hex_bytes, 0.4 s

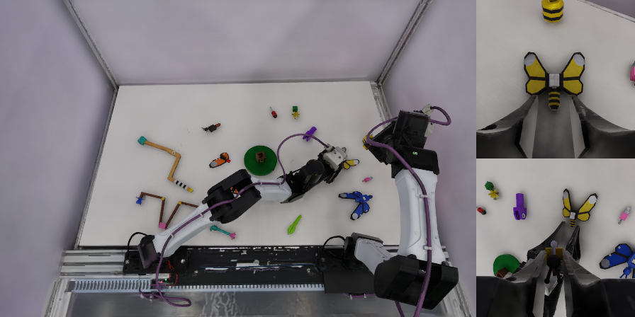R 370 742 443, 18 70 69, 67 43 -61, 17. L 329 937 483, 79 14 59, 60 -1 -80, 33. Camera 968, -3 88 48, 100 3 0

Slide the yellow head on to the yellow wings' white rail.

7FB8038007FC7FA805FFF7DD80886A8008008009EF
